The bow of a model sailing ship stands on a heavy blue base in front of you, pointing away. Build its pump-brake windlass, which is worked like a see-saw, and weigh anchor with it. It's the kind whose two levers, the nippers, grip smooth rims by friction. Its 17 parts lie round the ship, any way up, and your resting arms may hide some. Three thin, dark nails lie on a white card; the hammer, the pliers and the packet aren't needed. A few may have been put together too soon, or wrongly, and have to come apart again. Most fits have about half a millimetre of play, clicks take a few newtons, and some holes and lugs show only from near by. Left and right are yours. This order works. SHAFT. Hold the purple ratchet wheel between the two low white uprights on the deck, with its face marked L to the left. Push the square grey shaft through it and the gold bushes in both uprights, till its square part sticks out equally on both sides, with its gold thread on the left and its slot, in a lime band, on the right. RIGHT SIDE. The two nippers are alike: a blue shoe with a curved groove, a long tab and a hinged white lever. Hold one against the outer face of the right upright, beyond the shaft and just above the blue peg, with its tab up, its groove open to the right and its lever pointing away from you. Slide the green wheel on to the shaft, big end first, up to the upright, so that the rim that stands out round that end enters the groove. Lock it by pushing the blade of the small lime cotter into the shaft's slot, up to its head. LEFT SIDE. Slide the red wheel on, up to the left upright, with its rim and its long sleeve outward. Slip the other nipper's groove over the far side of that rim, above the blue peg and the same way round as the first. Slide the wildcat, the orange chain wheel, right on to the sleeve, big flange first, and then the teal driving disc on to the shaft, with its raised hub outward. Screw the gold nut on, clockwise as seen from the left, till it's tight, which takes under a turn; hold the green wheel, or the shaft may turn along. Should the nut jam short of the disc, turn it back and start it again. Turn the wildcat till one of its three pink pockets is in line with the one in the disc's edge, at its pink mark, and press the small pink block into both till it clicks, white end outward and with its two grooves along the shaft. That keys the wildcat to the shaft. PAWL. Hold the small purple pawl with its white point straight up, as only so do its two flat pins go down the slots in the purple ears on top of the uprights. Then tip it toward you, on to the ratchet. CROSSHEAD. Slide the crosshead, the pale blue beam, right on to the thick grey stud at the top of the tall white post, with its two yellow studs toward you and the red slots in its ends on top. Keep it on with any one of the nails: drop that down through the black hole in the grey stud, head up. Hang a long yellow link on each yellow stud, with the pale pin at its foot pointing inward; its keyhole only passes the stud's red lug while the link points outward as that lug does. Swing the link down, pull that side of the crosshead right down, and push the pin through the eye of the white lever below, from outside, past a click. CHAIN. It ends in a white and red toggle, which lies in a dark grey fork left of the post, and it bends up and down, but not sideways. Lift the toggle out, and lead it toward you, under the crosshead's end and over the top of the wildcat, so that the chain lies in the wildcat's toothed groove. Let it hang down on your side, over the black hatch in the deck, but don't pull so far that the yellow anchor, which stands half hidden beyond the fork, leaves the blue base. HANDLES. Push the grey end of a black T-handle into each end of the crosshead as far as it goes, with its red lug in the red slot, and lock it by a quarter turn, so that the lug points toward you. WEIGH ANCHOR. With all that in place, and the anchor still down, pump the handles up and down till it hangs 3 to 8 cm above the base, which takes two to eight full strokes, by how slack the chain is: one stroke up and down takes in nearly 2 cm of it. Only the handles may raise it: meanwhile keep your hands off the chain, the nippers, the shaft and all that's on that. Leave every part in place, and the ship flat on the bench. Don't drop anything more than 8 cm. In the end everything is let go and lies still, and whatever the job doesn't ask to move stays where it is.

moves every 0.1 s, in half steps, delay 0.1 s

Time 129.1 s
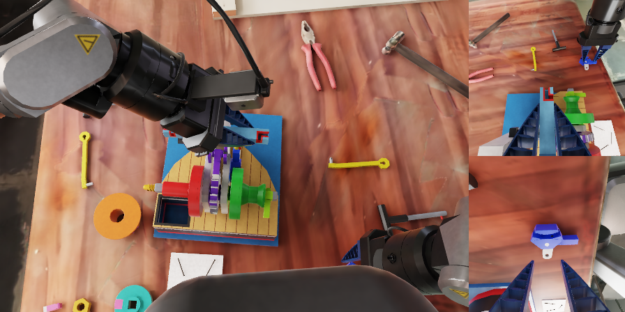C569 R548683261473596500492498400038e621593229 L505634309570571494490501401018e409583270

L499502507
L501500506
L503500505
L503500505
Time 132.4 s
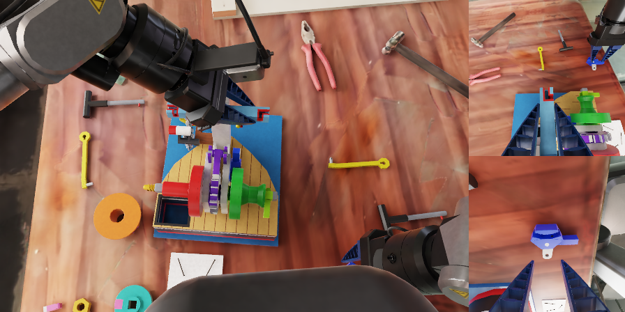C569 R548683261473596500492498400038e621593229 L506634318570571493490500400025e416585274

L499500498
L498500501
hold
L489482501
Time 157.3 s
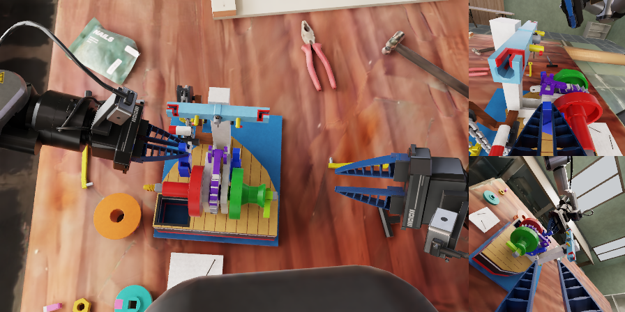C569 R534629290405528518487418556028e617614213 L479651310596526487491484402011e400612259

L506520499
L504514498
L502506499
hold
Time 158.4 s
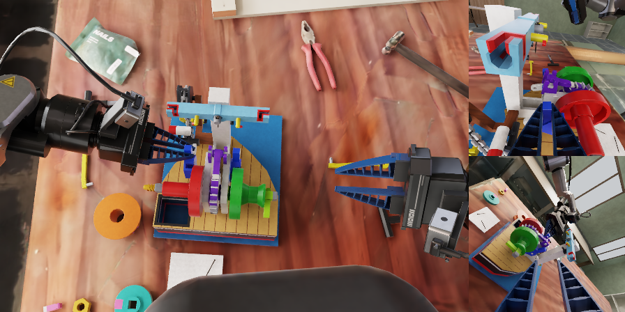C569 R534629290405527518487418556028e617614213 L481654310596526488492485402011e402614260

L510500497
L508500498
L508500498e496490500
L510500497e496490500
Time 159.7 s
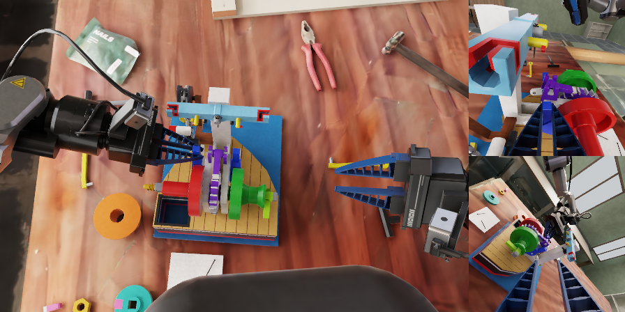C569 R534629290405527518487418556028e617614213 L485654310596526488492485402012e402613261

L499500498500500500510
hold
hold
hold
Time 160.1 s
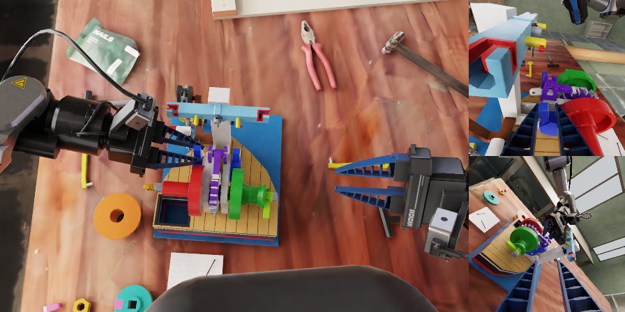C569 R534629290405527518487418556028e617614213 L485654310596526488492485402023e401612260

L481488507
L462476513
L459476485
L467482447
L438498431500490504540
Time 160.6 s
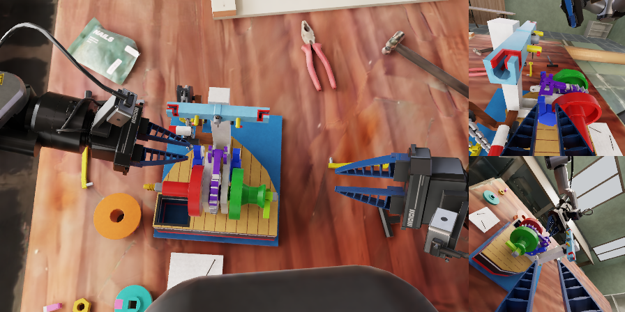C569 R534629290405527518487418556028e617614213 L478651308596526488492485401023e397609256

L409506436505480509540
L387526441506476512540
L381536442507474514536
L384560444506470517523
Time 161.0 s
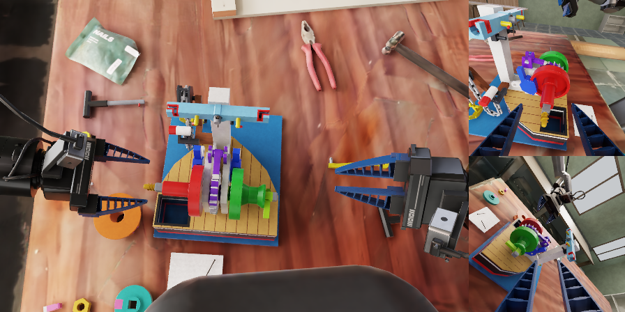C569 R534629290405527518487418556028e617614213 L459653295595532503506490401077e382601237

L393576444506470517508e472474404
L401584442504474516500e484488420
L403586446504474516500
L426588459501478515500
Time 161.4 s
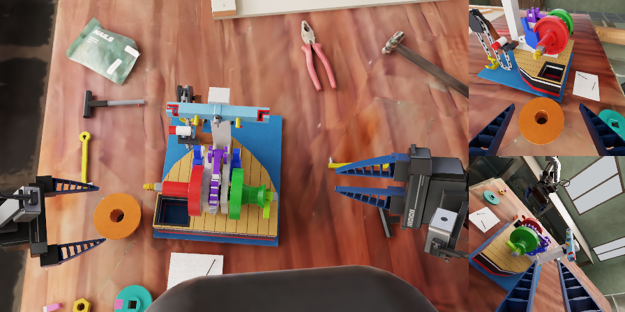C569 R534629290405527518487418556028e617614213 L435670284586543526529499404092e376596219

L443592468499480512500
L483576493499486507500
L510564511498490505500
L532530528
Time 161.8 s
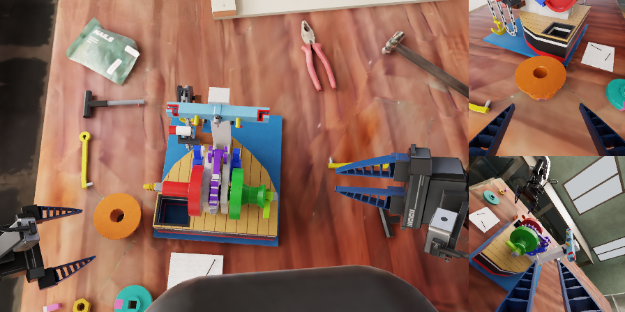C569 R534629290405527518487418556028e617614213 L429685281580549534539501408092e376599214

L541508533
L527498522
L510498506
hold
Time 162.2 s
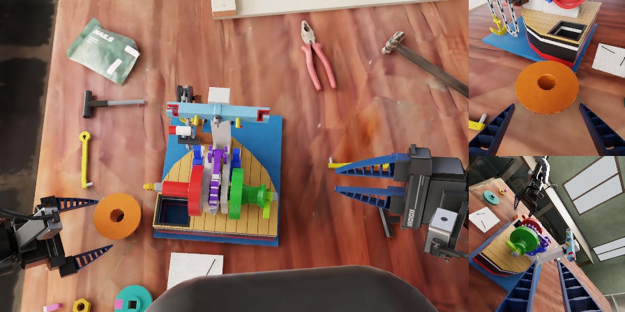C569 R534629290405527518487418556028e617614213 L434687286579549535540501408092e377604217

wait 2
L513506504
L523514511
L519508506
L514506506
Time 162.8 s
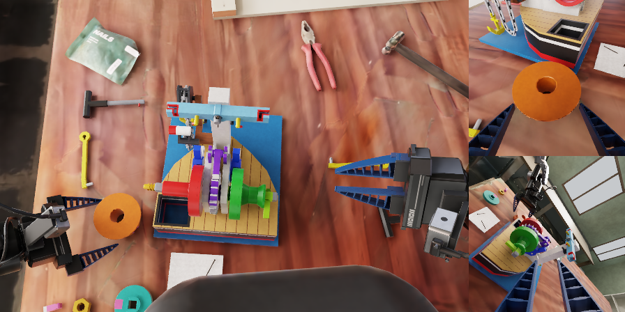C569 R534629290405527518487418556028e617614213 L437689287579550535540501408092e377605217

L517510507
L516506505
L512506505
L510506506
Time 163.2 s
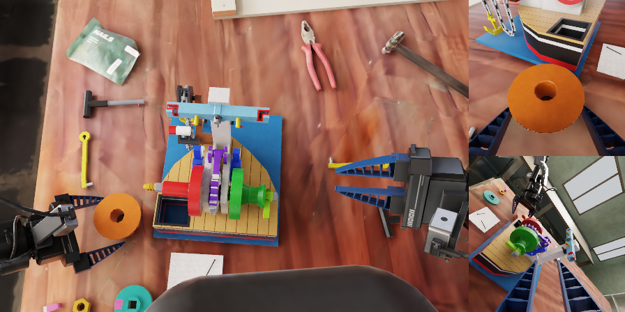C569 R534629290405527518487418556028e617614213 L439690288579550535540501408092e378607218

L511506504
L509506504
L511506504
L509504504
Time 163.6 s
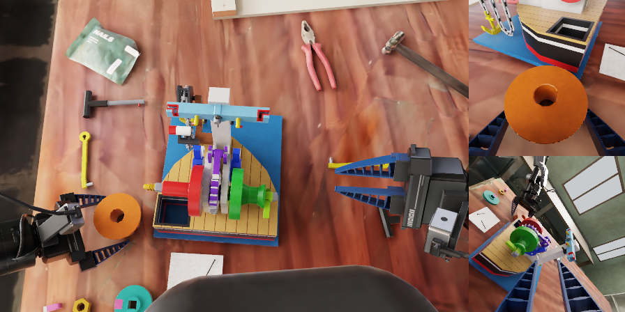C569 R534629290405527518487418556028e617614213 L441691289579550535540501408092e378609219

L507504505
L505502502
L503502501
L500502500499502498463
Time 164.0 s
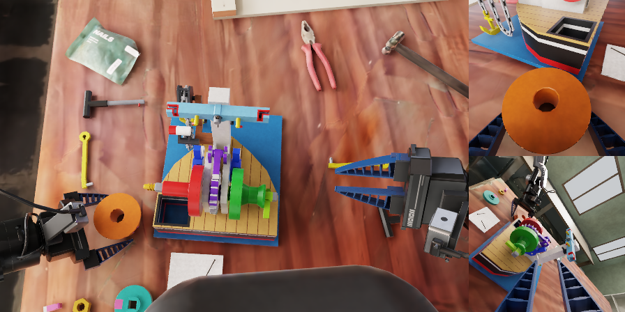C569 R534629290405527518487418556028e617614213 L443692290579549535540501408092e379609220

L500502500499502498464
L501500502500500500477
L500500500500500500486
L499500498500500500486
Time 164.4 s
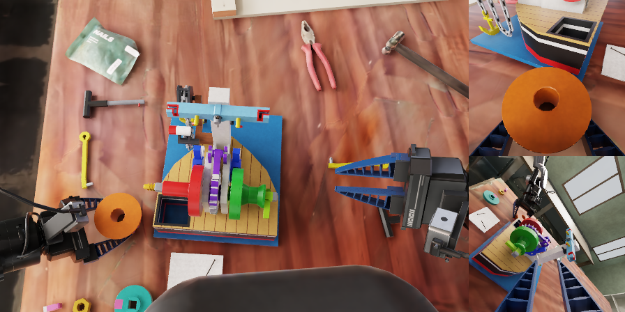C569 R534629290405527518487418556028e617614213 L443692290580549535539501408070e379609220

L500500500500500500486
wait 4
L500478500
L500456500
L503436496499504503490
L508428489498508505490
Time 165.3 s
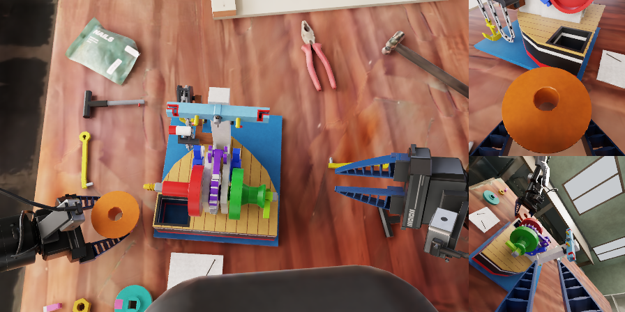C569 R534629290405527518487418556028e617614213 L443686289580550534539501408070e377604220

L522414477496520511490
L534408465494528514490
R490498498510494497540 L551398472493530517490
R480498497522488495540 L564396481493530517490
